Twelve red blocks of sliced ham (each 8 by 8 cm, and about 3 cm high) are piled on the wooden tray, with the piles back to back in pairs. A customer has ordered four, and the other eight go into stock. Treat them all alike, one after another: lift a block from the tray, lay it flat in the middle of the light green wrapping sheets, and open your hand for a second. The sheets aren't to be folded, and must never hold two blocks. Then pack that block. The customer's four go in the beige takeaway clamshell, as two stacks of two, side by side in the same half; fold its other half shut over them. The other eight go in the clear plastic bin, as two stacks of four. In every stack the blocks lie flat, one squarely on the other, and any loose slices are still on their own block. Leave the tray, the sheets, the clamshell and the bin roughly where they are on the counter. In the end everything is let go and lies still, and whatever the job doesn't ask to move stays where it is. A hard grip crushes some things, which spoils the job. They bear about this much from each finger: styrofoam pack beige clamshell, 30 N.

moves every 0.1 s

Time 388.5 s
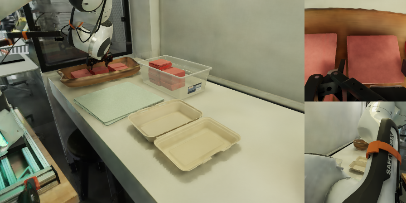C527 R415596548466578553585501553089e445488418

R501497511503502501500
R501499507
R500500504
hold
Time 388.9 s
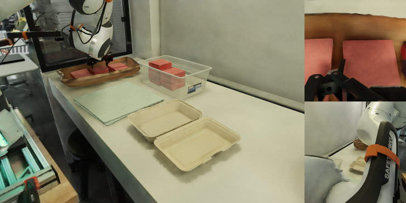C527 R416596551467577555585500552089e445490419

hold
R500498500
R500497499
R499498499
R499498499
R499498499
R499499498
R500499498
R500500498
R500500498
R500503499
R500507500
R500511500
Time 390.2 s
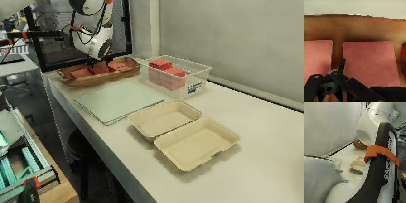C527 R416595552466576555586500552089e445490419

R500514500
R501513500
R502514501
R502513502
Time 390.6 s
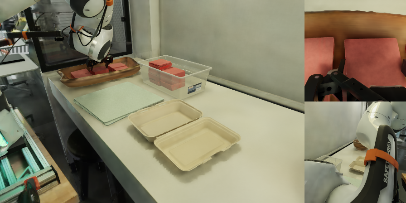C527 R415598551466576555586502552089e446492419

R502513503
R502513503
R501513503
R501511504
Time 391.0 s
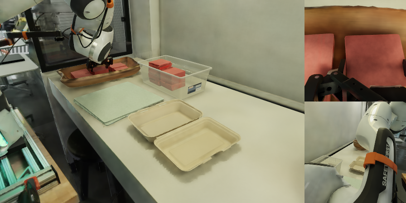C527 R415600550465576554586502551089e446493419

R501509505
R501507505
R501506505501499497500
R501506504501499497500
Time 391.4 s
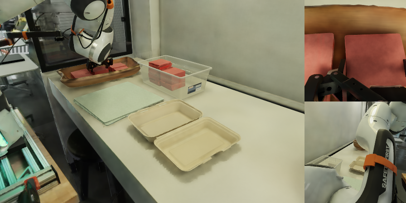C527 R415601550465576555586502551089e446494420

R502505504
R502504504
R502502503
R502501501
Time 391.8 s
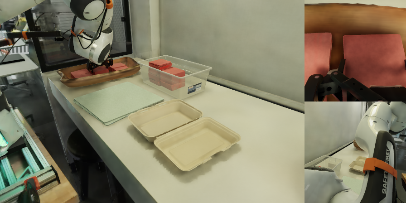C527 R415602551467577555586500552089e445494421

hold
hold
hold
hold
hold
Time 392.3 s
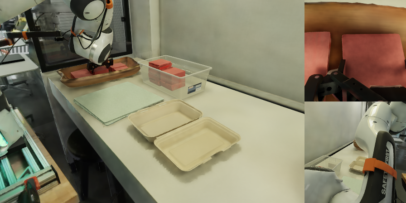C527 R415602551467577555585499552089e445494421

R499500499500500501460
R499500499500500501460
R499500499500500501460
R499500499500500501460
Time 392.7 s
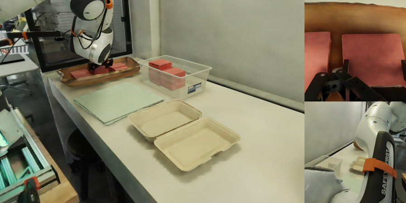C527 R415602551467577555585499552079e445494421

R499500499500500501460
R499500499500500501460
R500489498
R500478497
R504466492
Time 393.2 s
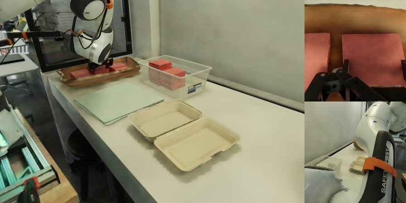C527 R416600552467576556586500552079e445493420

R506455486
R511454474
R515457463497498499490
R518466453496498498490
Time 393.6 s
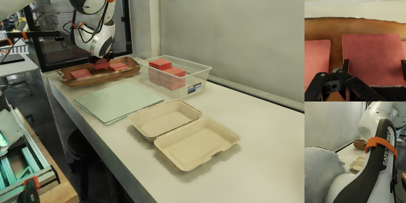C527 R420590549466574558586500551079e449488413

R520474448496498498490
R520482445496498498490
R519486445496498499490
R517489444496498499490
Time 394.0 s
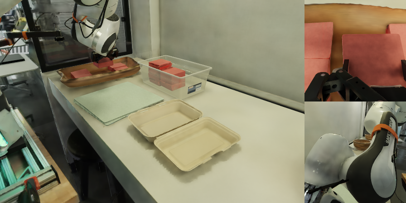C527 R428585536466575557586500551079e453483401

R516490445497498499490
R515491446497498498490
R514492445497498498490
R514493445497497498490
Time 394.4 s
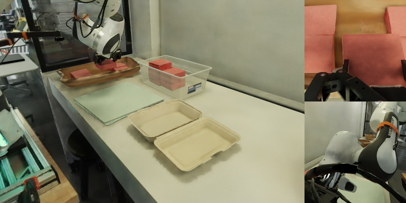C527 R434585523466574557586500551079e457481388

R513494446497497498490
R514495446497497498490
R513496446497497498490
R512497446497496498490
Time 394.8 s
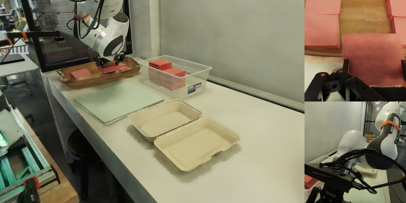C527 R440585509465575557585500552079e458480375

R512497446497496498490
R511498446497496498490
R511498448497496499490
R510499448497496499490
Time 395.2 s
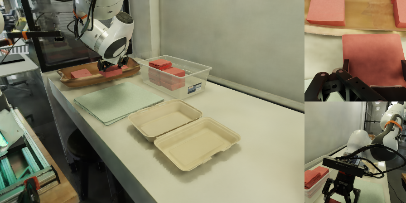C527 R446585495465575555584500554079e457479361

R510499448498496499490
R509500450498496499490
R509500450499496500490
R508500450499496500490
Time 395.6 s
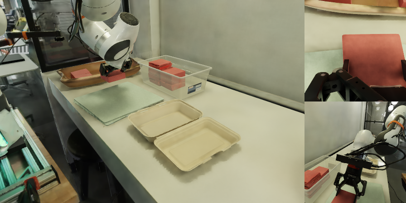C527 R451587480465576554583499556079e454479349

R508500452499496501490
R508503454500497501490
R507506456500497501490
R502504470500497501490
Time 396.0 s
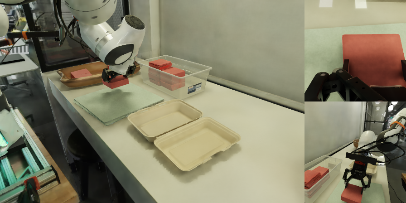C527 R456589467464577553582499557079e451479338

R500509475500497501490
R498514480500497501490
R498517481499497501490
R497514485
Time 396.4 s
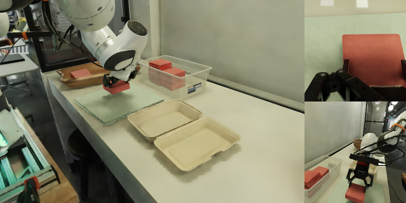C527 R457593461463576553581499558079e449481334

R498513489
R499513492
R499514493
R500513494
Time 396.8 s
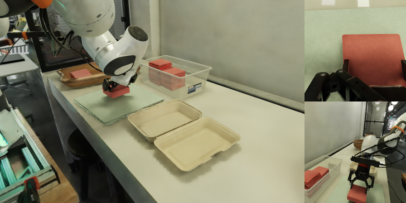C527 R457596459462576553581499559079e449483333

R500512496
R500512498
R500512499
R500512500
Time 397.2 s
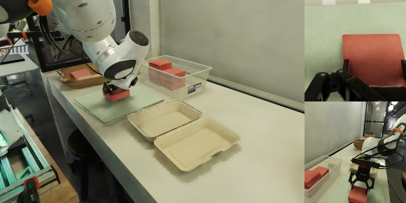C527 R457599458462576553581500559079e450485332

R500510501
R501507502
R501505502
R501503502
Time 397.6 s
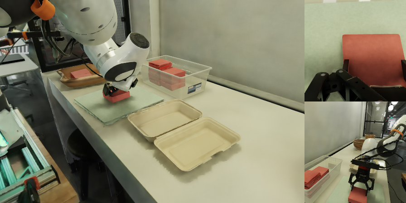C527 R457600458461576552581500559079e450486332

R501503501
R501503501
R501503501
hold
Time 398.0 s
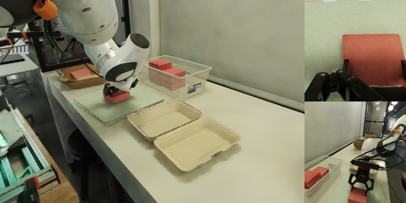C527 R457601458461576552580500560079e451486333

hold
hold
hold
hold
hold
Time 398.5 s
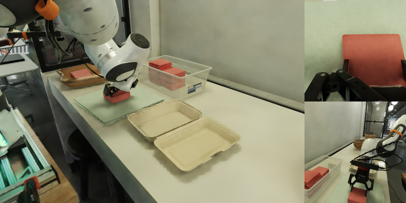C527 R457601458461577552580500560079e451486334

R500499499500500500514
R500499499500500500510
R500499499500500500510
R499499499500500500505
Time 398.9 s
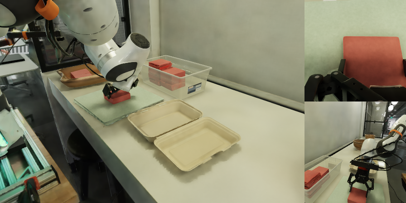C527 R457601458462576552580500560088e451486334

R499499499496500497500
R500500498492500494500
R499501497486500490500
R498503495480500487500
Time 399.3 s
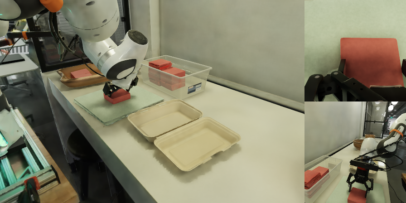C527 R458601460464579550580499559088e452485336

R499504492476500484500
R501504490474500482500
R504503488473500480500
R507501486473501479500
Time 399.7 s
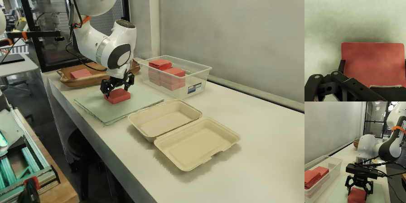C527 R456604461476592530580501560088e450468358

R508500485474501479500
R510499485475501479500
R510498486478501482500
R511498486481501485500
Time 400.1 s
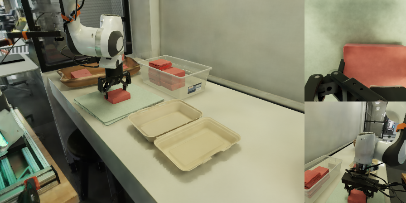C527 R455605460491599512579500561088e443456376

R511497488487502490500
R511498488491502493500
R510499488494502496500
R508500488495501497500
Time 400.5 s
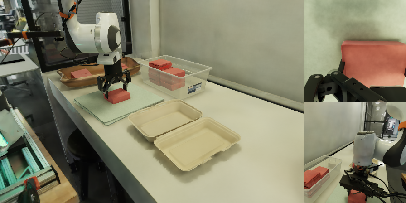C527 R457604459498600504580499560088e439453382

R506501490496501498500
R505500491496501498500
R504500494496501498460
R502499497497500499460
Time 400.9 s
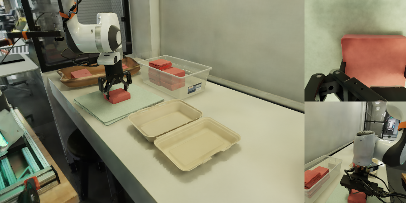C527 R458604457499600501580500560082e439453382

R501499499499500499460
R500500499500500500460
R500500499500500500460
R500500499500500500460
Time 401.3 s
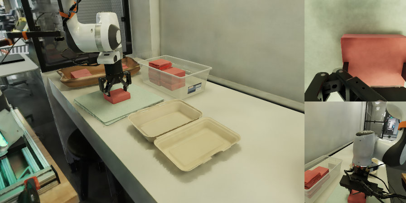C527 R458604457500600500580500560079e438452383

R500489499
R500478499
R499464499
R497453499
R497448496
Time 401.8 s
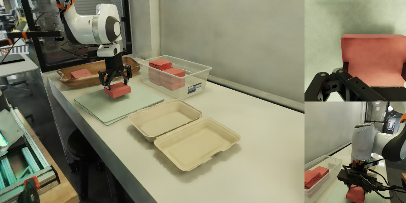C527 R459597459500600500581500558078e435449381

R498447494
R504450495
R510453498
R520461504
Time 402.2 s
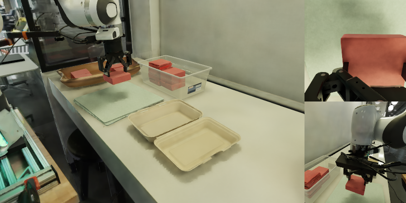C527 R461581459501600499581499558078e423440378

R528467510
R536476518501498502490
R540483524502498503490
R540490528503498505490
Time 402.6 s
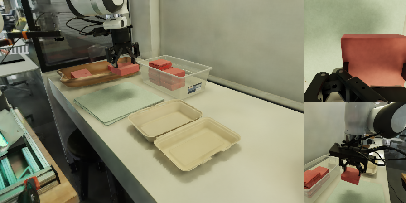C527 R471573461504600497581498558078e422440378

R541496531503498505490
R543500532503498505490
R543503532503498505490
R544504532503498505490
